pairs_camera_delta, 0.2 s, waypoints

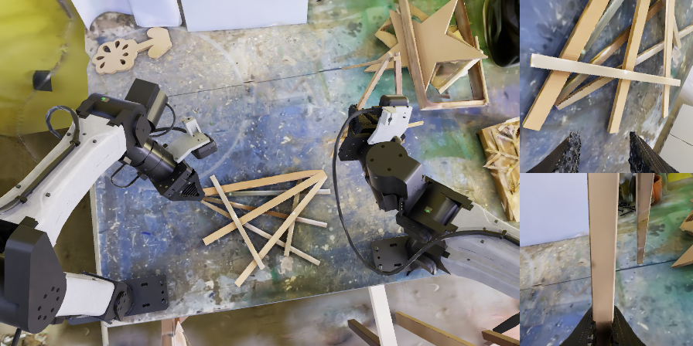R 176 -114 705, -20 -82 54, 96 -6 27, 8. L -125 35 732, 50 49 72, 54 47 -70, 33. Camera 820, 0 -20 -98

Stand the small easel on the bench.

R: position x=+7 y=-4 z=-1 rotation rx=+1.0 ry=+1.6 rz=+2.7 grip=-8 | L: position x=+0 y=-1 z=-6 rotation rx=+1.7 ry=-0.1 rz=+0.1 grip=+1
